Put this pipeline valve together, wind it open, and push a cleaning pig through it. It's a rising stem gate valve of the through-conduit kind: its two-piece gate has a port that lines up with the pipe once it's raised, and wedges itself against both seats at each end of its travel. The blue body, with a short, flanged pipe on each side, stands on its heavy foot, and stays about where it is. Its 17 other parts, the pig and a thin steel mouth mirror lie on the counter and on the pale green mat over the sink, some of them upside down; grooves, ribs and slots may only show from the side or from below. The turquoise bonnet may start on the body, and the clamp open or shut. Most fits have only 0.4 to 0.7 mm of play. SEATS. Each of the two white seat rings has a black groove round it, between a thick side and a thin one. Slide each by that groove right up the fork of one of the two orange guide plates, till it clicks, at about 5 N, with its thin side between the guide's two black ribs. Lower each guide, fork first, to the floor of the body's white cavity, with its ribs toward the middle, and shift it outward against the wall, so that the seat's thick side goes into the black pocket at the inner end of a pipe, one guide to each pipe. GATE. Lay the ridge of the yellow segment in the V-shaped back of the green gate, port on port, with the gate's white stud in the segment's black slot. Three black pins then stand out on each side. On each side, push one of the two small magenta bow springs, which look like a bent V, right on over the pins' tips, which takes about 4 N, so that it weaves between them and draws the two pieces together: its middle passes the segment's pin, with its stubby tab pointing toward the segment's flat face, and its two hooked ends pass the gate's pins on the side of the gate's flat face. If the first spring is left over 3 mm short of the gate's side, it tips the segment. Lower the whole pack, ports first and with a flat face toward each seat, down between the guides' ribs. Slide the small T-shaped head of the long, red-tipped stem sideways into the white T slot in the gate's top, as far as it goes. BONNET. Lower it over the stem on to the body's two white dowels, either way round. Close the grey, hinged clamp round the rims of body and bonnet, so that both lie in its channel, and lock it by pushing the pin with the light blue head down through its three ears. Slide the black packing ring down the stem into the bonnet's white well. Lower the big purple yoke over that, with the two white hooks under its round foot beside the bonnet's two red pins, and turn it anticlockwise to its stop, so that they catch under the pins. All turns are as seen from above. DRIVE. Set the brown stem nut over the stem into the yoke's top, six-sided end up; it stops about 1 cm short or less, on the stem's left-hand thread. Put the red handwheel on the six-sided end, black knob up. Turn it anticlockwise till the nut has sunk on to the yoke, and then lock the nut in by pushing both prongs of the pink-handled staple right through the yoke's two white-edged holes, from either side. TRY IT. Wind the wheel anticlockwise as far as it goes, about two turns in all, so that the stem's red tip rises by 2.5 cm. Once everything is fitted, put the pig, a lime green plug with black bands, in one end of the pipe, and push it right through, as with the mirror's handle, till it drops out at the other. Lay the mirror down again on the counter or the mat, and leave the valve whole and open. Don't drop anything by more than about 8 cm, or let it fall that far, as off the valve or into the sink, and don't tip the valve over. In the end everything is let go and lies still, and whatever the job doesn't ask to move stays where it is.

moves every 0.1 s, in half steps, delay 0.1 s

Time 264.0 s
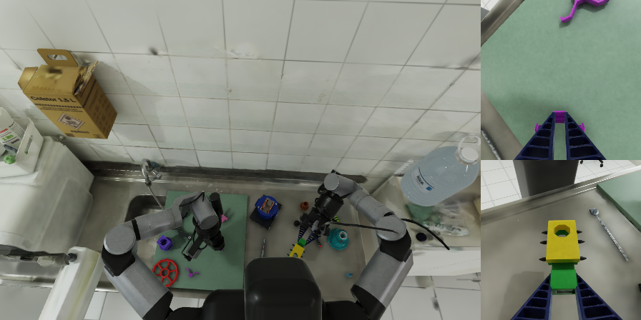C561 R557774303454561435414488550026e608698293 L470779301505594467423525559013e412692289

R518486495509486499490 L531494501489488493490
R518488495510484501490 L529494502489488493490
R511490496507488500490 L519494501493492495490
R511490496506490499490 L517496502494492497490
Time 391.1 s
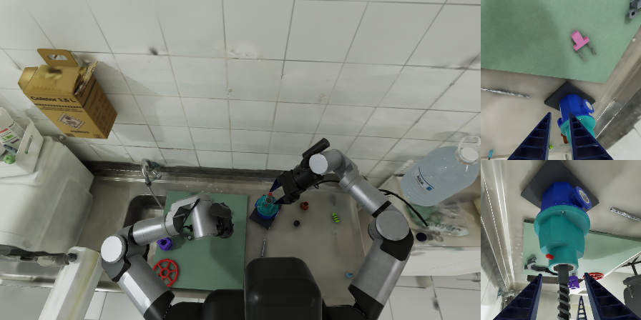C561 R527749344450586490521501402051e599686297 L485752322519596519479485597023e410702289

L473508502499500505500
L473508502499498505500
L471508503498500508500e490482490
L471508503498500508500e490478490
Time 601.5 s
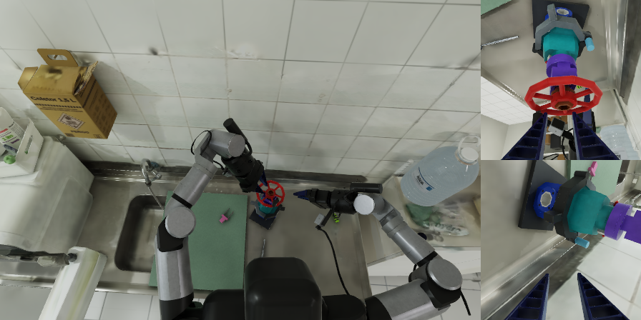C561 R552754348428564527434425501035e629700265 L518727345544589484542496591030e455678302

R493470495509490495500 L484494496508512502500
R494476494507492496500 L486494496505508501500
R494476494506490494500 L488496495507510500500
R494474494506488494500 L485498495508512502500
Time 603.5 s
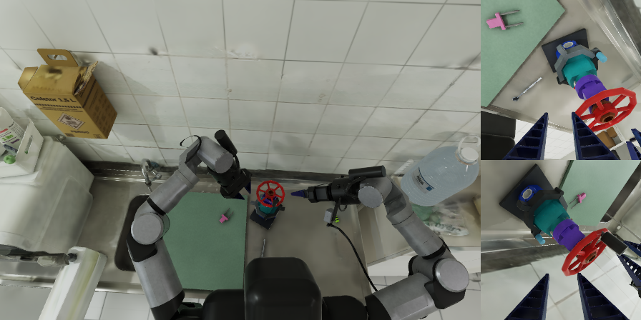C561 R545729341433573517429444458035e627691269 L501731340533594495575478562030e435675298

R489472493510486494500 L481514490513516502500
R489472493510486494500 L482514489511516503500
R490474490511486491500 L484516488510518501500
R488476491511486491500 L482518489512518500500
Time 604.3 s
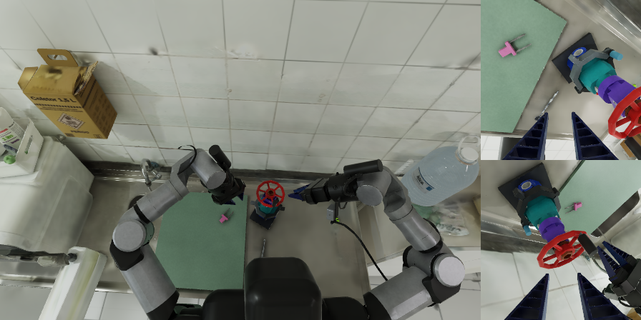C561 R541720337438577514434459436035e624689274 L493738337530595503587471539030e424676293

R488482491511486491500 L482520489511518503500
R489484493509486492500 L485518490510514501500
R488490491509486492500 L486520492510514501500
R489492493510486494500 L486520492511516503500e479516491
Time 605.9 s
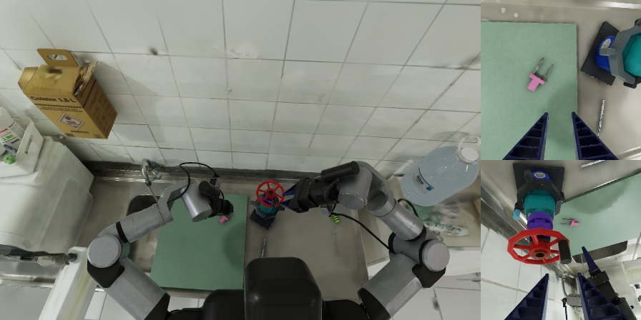C561 R531719331451586515461493408035e616688284 L480756332528594521596475487030e408682283

R485522495509484492500e490516515 L488528491511516503500
R488520495509488492500 L489524493509514504500
R493510495505492497500 L490526490509516504500
L489526493511518503500e484518488
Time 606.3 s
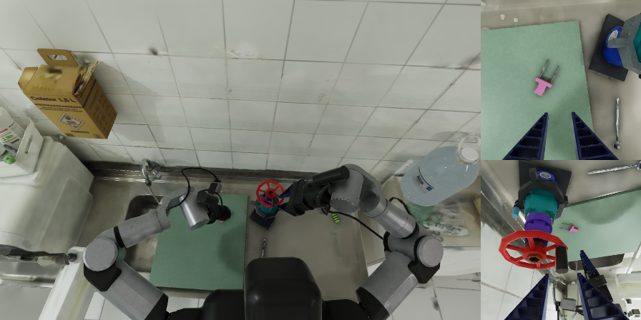C561 R529722330454587515470501405035e615689286 L478760331528592526594478475030e405684281

L488528491509516504500e484520488
L493522492508514502500
L494524494508516502500
L491526496509516504500
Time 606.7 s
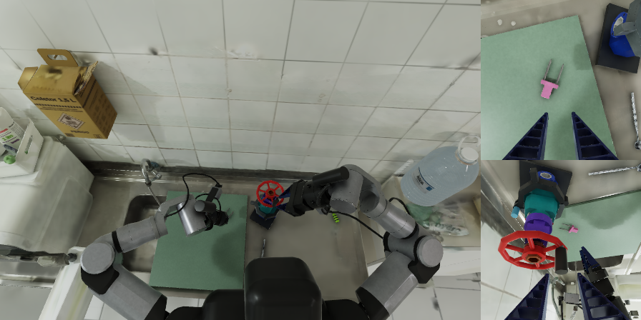C561 R529722330453587515470501405035e615690286 L476766331529591529591483463030e402687279

L490528494509516504500
L492526493509516504500
L496516493505508501500
L499514494503508501500
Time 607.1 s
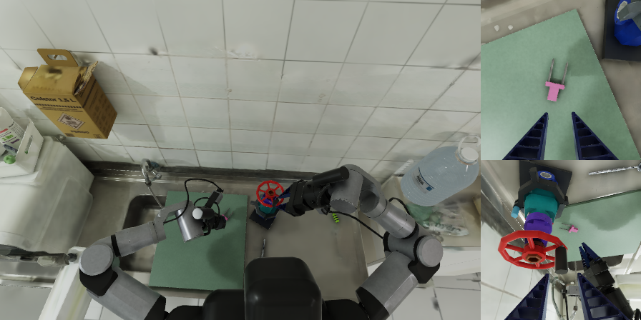C561 R529722330453587515470501405035e615690286 L474770330530590532588488453030e401688277

L496516498505510501500
L494520497506510503500
L495518496506510503500
L497514495505510501500
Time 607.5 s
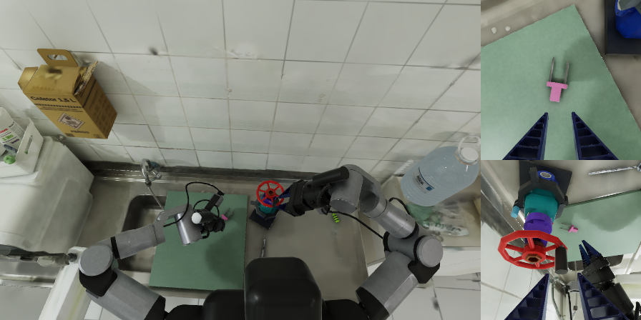C561 R529722330453587515470500405035e615690286 L473773330530589534584492447030e400689276

L497514495504510502500
L498512497503506501500
L498510497503506501500
L498510497503506501500
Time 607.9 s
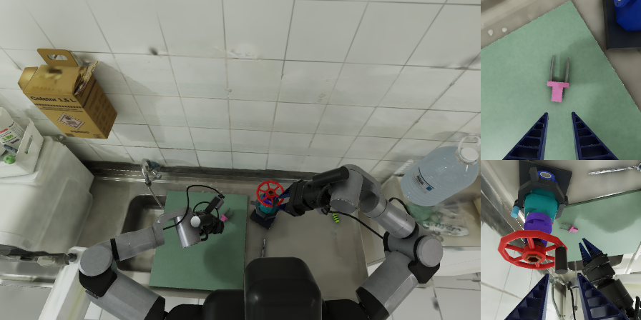C561 R529722330453587515470500405035e615690286 L472776330531588535581494442030e399690275

L499510498503506501500
L498510497503506501500
L498508497503506501500
L498508497503504501500
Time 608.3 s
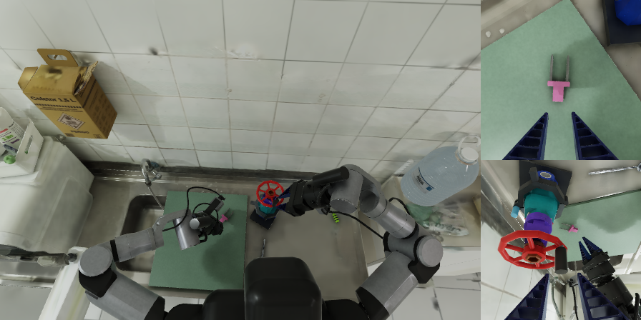C561 R529722330453587515470500405035e615690286 L472777330532588536579496439030e399691275

L499508498503504501500
L501508497501504502500
L499508498501506502500
L499508498503506501500
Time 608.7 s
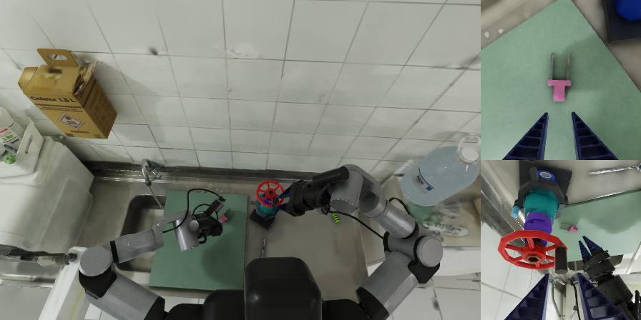C561 R529722330453587515470500405035e615690286 L472779330532587536577498436030e398691274

L499508498503504501500
L499508498503504501500
L501508497503504501500
L500508496501504502500
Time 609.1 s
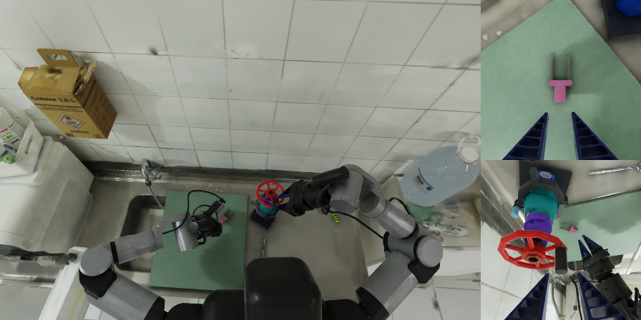C561 R529722330453587515470500405035e615690286 L471780330533587538576500434030e398692274

L501504497
hold
hold
hold
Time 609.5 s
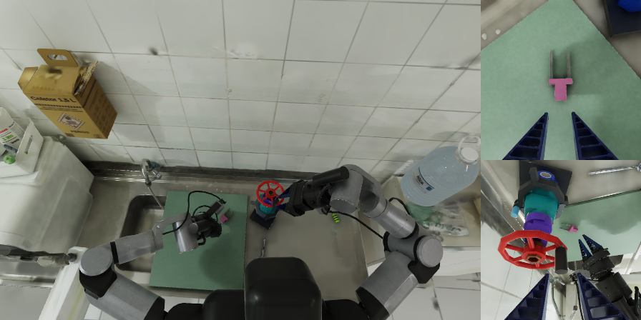C561 R529722330453587515470500405035e615690286 L471781330533587537575500434030e398692274

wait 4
R495512503
R493520504
R496524505
R498514504
R497512502
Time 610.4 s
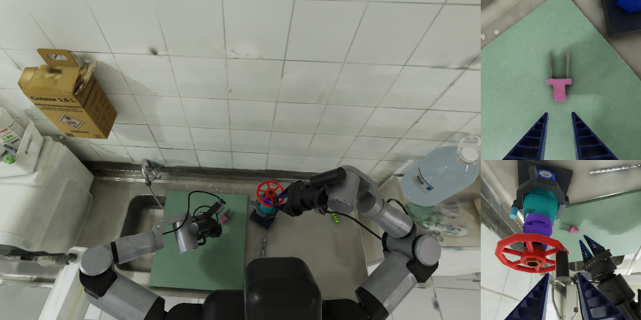C561 R528726331453587515470500405035e615691286 L471781330533587537575500434030e398692274

R497512502
R496514500
R497512502
R497512502
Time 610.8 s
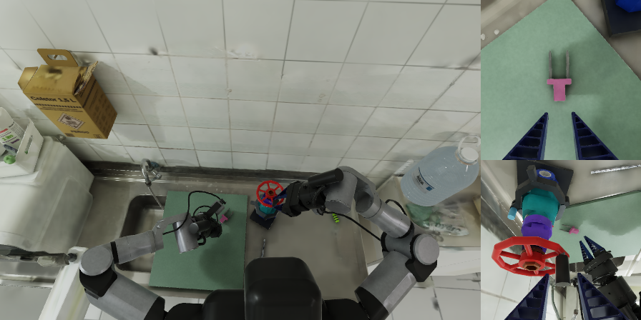C561 R527727331453587515470500405035e614692287 L471781330533587537575500434030e398692274

R497512502
R497510502
R498506501
hold
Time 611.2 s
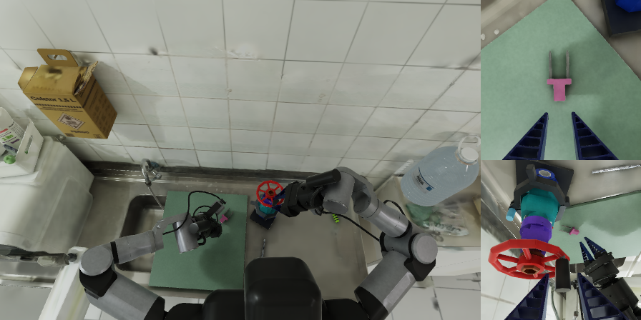C561 R526729331453587515470500405035e614693287 L471781330533587537575500434030e398692274

R502502499499502498476
R502504499499500498476
R501502502499500498487
R501502502499500498495
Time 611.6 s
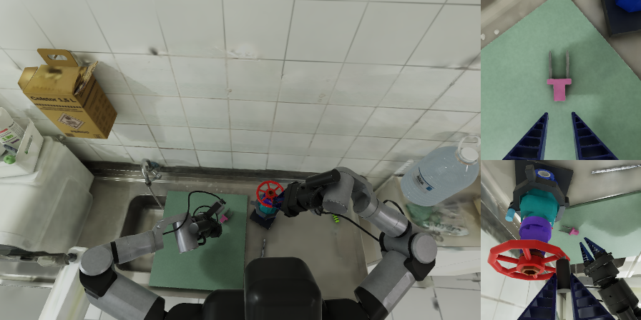C561 R526729331453587515470500405017e614693287 L471781330533587537575500434030e398692274

R502502499500500500495
R502502499500500500495
R503502501500500500505
hold
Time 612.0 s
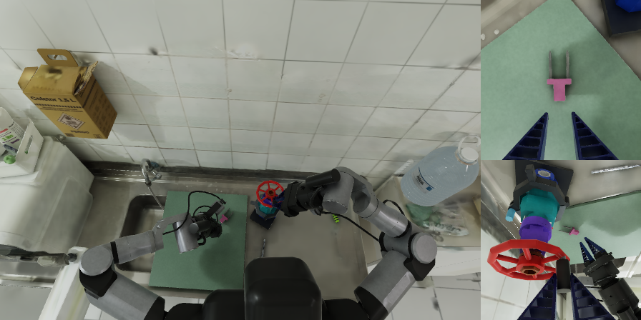C561 R526729331453587515470500405017e614693287 L471781330533587537575500434030e398692274

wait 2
R514500504
R526500508
R537502520
R539502528
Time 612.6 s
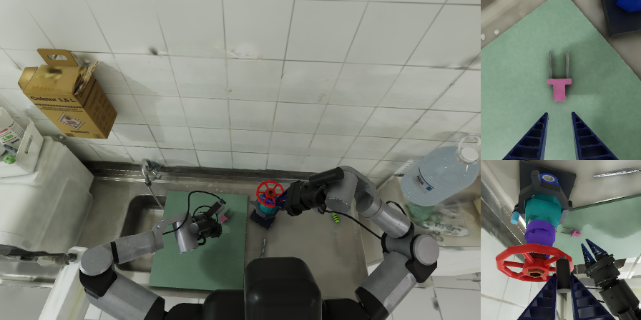C561 R530729333453587515471500404017e615693286 L471781330533587537575500434030e398692274

R535504540
R526504545
R513504550
R504504555
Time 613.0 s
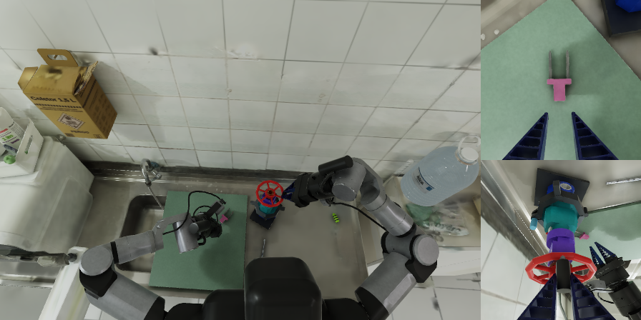C561 R536730342453587515470500405017e613694288 L471781330533587537575500434030e398692274

R489504553
R478502550
R466502540
R458502536
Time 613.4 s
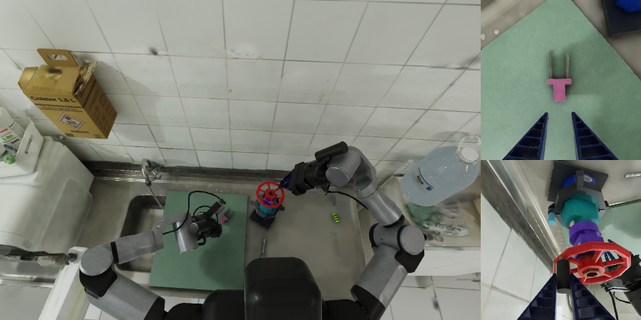C561 R532730353453587515470500405017e606695294 L471781330533587537575500434030e398692274

R451504523
R446504515
R444504500
R446504490
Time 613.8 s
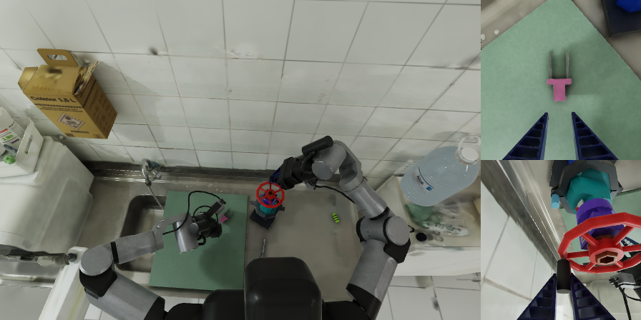C561 R522731356453587515469500405018e599695298 L471781330533587537575500434030e398692274

R452504477
R461502472
R473502476e491512505
R481502479e497512502
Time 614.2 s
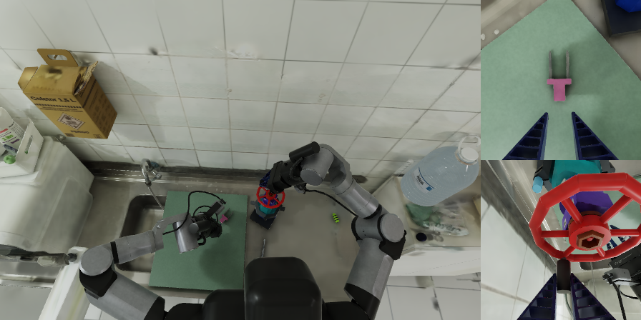C561 R514731352453587515470500405017e596695300 L471781330533587537575500434030e398692274

R486502476
R491502480
R495502482
R496502489
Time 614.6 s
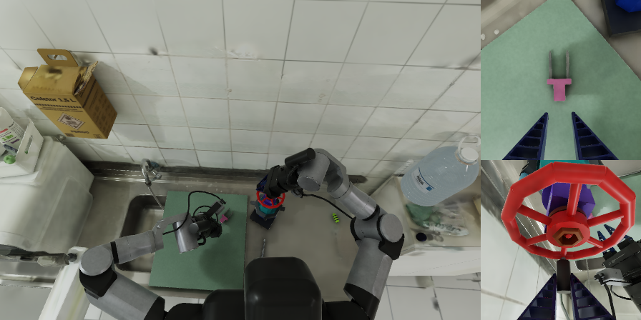C561 R512731347453587515470500405017e597696300 L471781330533587537575500434030e398692274

R498500492
R499500491
R498498489
R498498489
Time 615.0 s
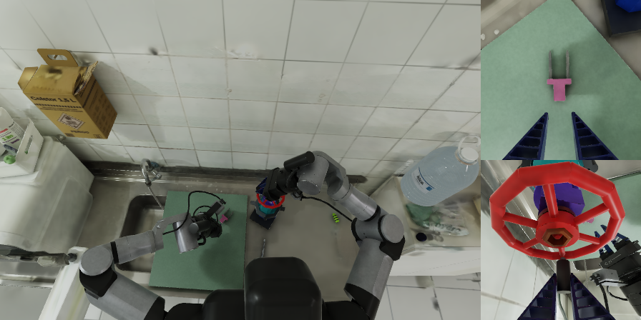C561 R511732345453587515470500405017e597696299 L471781330533587537575500434030e398692274

R499498491
R500498496
hold
hold
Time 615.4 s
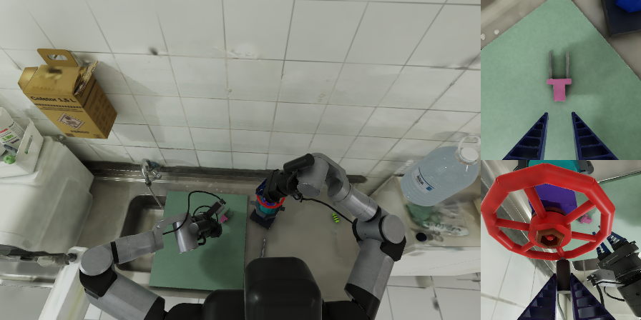C561 R511732344453587515470500405017e598696299 L471781330533587537575500434030e398692274

hold
R500498500500502500514
R500498500500502500512
R497498499502500499507
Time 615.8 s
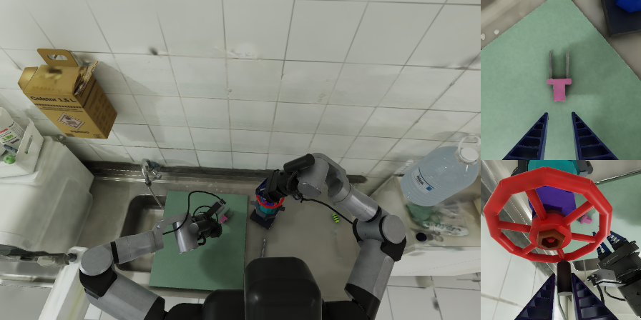C561 R512732344454587515469500405028e598696299 L471781330533587537575500434030e398692274

hold
hold
hold
L503506501
L505512504
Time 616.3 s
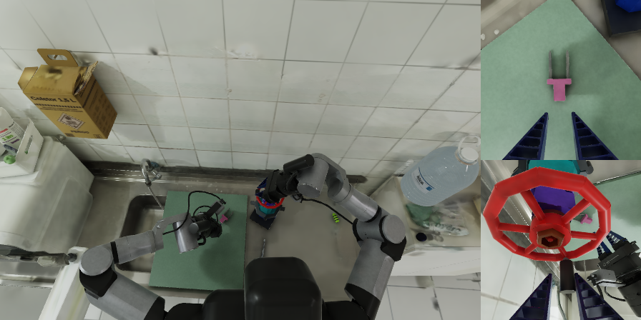C561 R512731344454587515469500405028e598696299 L472781330533587538575501433030e398692274

L505514504
L503512505
L503512505
L502510503
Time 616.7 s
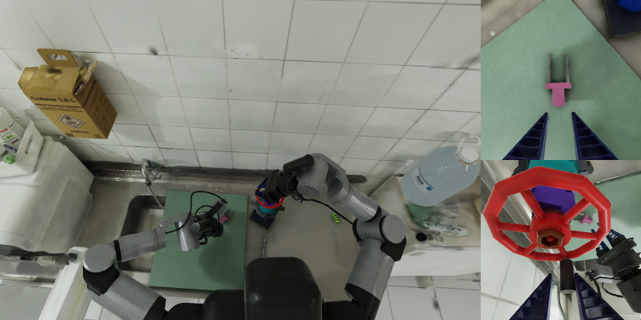C561 R511731344454587515469501405028e598696299 L473783331533587537575500433030e399694276

L501506502
L501506502
L502508503
L501510502
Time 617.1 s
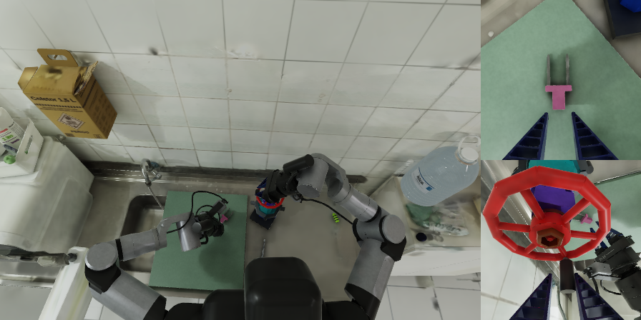C561 R511731344454587515469501405028e598696299 L473785331533587537575500433030e400695277

L501508502
L501508502
L502508503
L499508503
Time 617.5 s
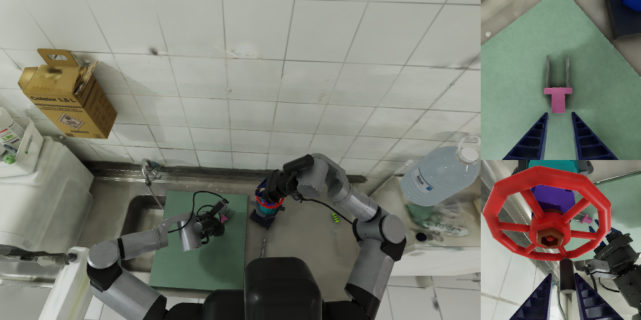C561 R511731344454587515469501405028e598696299 L474786332533587537575500433030e400696278

L499506503
L501506502
L501506502
L501508502
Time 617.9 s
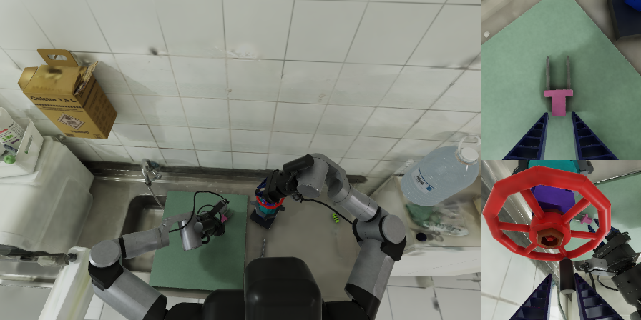C561 R511731344454587515469501405028e598696299 L474787332533587537575500433030e401697278

L501508502
L501506502
L501504502
hold
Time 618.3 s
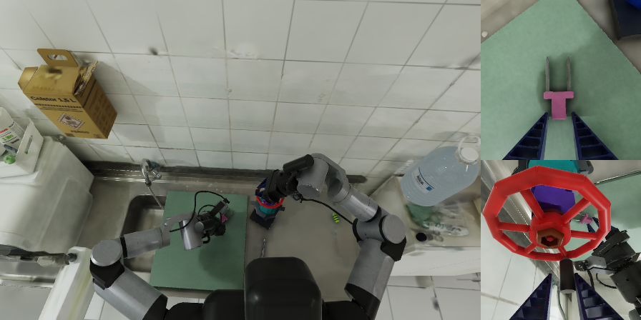C561 R511731344454587515469501405028e598696299 L474788333533587537575500433030e401697279

L499502498500500500470
L497502499500500500470
L497502499500500500484
L497502499500500500485
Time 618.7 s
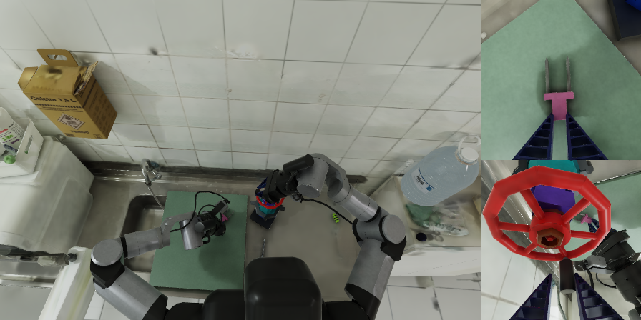C561 R511731344454587515469501405028e598696299 L475788333533587537575500433016e401697279

L497500499500500500485
hold
hold
hold
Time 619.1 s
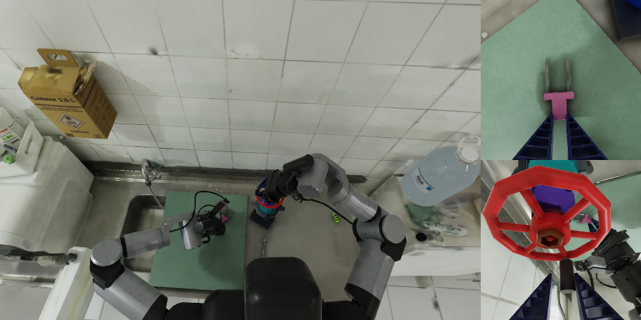C561 R511731344454587515469501405028e598696299 L474788333533587538575500433016e401697279

hold
R506490499 L500488500
R510480497 L501476502
R508482498 L503478505
R511482498 L507476508
R514478497 L506474506
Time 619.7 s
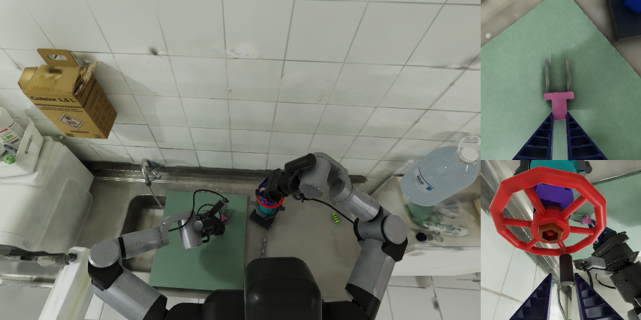C561 R513729344454588515469501405028e598694299 L474785332533587537575500434016e400695278

R515472498 L507468508
R512478497 L506474506
R518482499 L511474507
R523482500 L516472507502498499490
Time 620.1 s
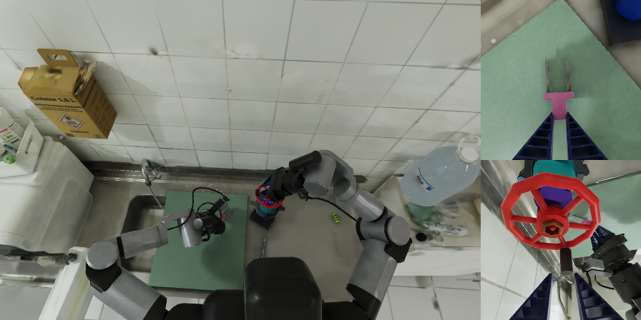C561 R516724343454587515470501405028e600692298 L474781333533587537575500434016e401693278

R526480501 L520470507
R526480501 L524472505
R526482501 L522472506502498499490
R525482499 L522472506
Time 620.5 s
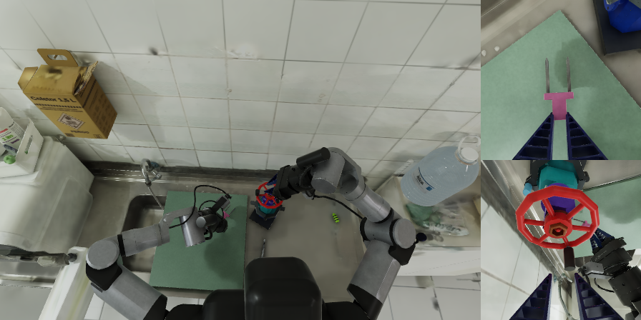C561 R521721343454588515469501405028e602691296 L477776334532587538576500436016e402692279

R518486499502500499500 L519478505e503504505
R521496500 L518478503e502506503
R528504500 L521476500501498497490
R531510501499502498500 L522472499
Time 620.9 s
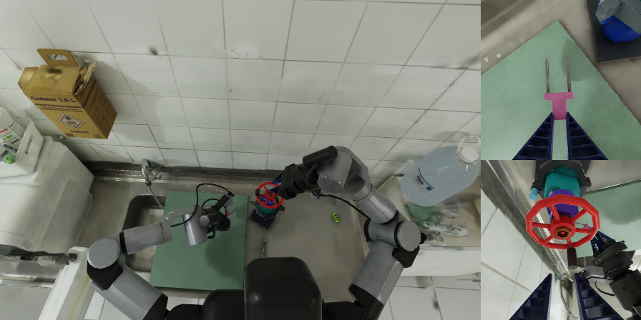C561 R525720344455588516469502405028e604690295 L480772334532587538577500436016e403692281

R530510499 L523472500
R530510499 L523472500502498499490
R530508499499500498500 L525472499
R527508498 L525472499
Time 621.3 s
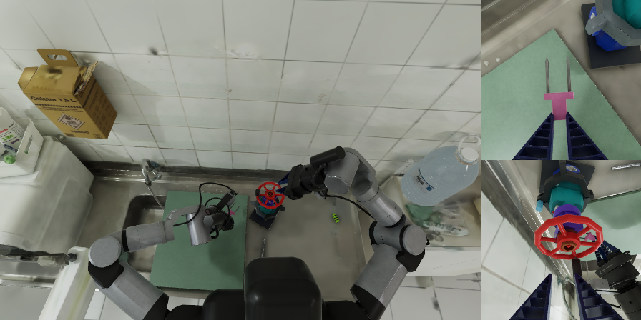C561 R531722344456588517469502405028e608691292 L484768333531587538578499438016e405691282

R518504499 L517480502501500497490
R518512499 L518480499
R518518499501500497500 L520478495
R521522500 L525474495502498499490
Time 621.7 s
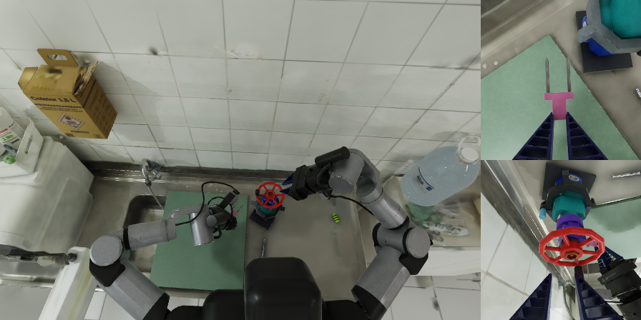C561 R535724344457589517468502405028e610692290 L487765332532587538579499438016e406690284

R522520501 L525474495
R524522502 L527474494
R522520501 L525474495502500499490
R521522500 L524474493
